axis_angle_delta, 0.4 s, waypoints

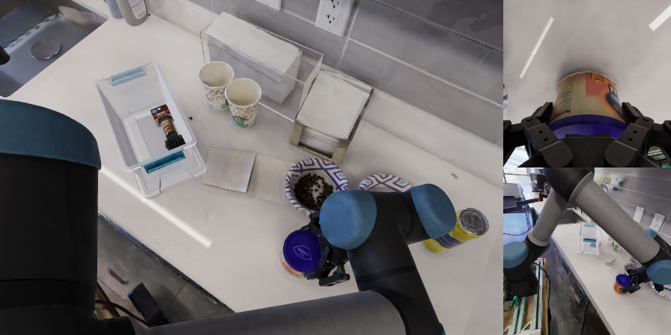R 490 -200 38, -35 36 -86, -72 -69 0, 80. Camera 302 -206 725, 35 29 -89, 65 -76 0

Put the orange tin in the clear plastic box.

position: 0.0 4.7 11.2; rotation: -0.40 -0.60 0.69 7.7; gripper: 4.0
